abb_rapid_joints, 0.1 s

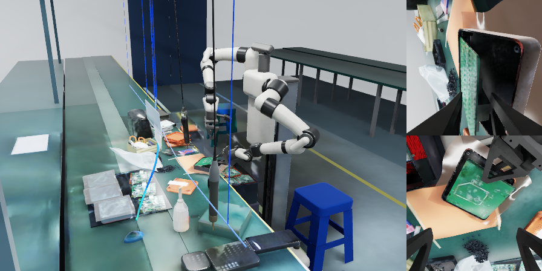R joints -82 53 -98 -131 -26 0 -63, 254 -55 190, 0 0 -100, 26 96 0, 89. L joints 34 63 -40 -141 -90 6 -10, 227 -19 53, 57 -67 -47, -33 34 -88, 28. Camera 917 1635 848, -32 -88 -34, -94 34 0
T_ROB_R: MoveAbsJ [-82.3,52.8,-98.5,-130.8,-26.1,-0.1,-63.0], vmax, fine, tool0;
T_ROB_R: g_MoveTo 88.5;
T_ROB_L: MoveAbsJ [33.9,63.0,-40.3,-140.9,-90.0,6.1,-9.7], vmax, fine, tool0;
T_ROB_L: g_MoveTo 28.3;

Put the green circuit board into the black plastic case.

T_ROB_R: g_MoveTo 90.0;
T_ROB_L: MoveAbsJ [30.4,63.7,-43.3,-143.0,-89.3,8.0,-17.6], vmax, fine, tool0;
T_ROB_L: g_MoveTo 33.9;
